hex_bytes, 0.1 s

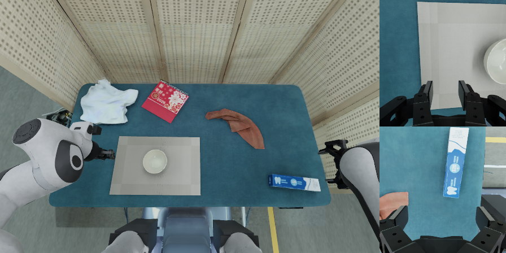R 475 573 76, 1 100 -1, -2 -1 -100, 85. L -336 691 129, 12 99 0, 99 -12 0, 34. Camera 881, 1 93 36, 100 -1 0

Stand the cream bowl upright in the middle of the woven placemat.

8008008008008008000037F777B7AA8117FB7F89AB
